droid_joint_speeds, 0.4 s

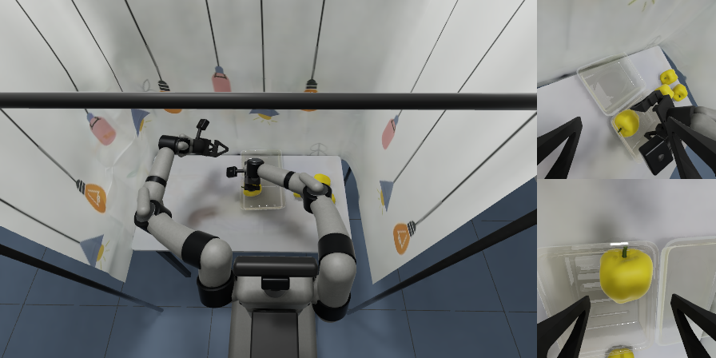R joints -67 -7 -78 -57 16 47 -46, 504 111 105, 12 13 -99, 99 4 12, 86. L joints -55 49 -38 -71 66 50 -46, 572 238 256, 37 -71 -60, -49 -70 52, 88. Camera -157 3 1252, 51 2 -86, 3 -100 -1

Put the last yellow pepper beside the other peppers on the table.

[0.02, -0.02, 0.00, 0.03, -0.02, -0.01, 0.00, 0.03, 0.00, 0.00, 0.00, 0.00, 0.00, 0.00, 0.00, 0.00]
